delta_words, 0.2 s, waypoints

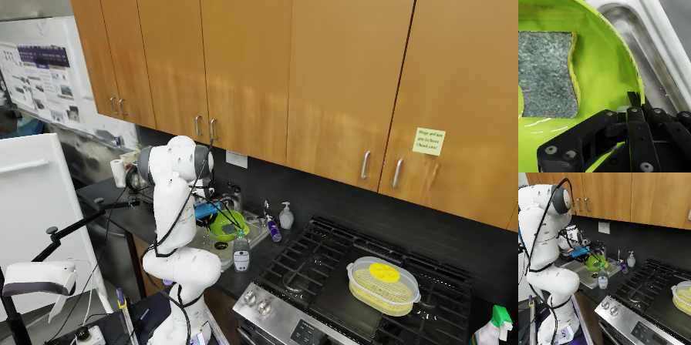R -253 864 1195, 15 98 10, -93 18 -32, 4. Camera 1145, 0 42 91, 100 0 0

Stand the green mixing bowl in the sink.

R left 20 down 45 away 2 ccw 2 close 4
